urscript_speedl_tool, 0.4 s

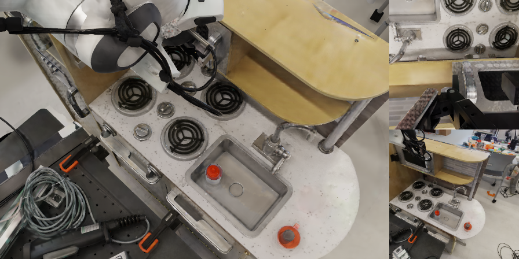R -12 648 452, 17 96 24, -76 -3 65, 57. Camera 1062, 0 91 40, 100 0 0

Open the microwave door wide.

speedl(in_tool([-0.041, -0.006, 0.071, -0.01, 0.00, 0.01]), a=5)
rq_move(105)
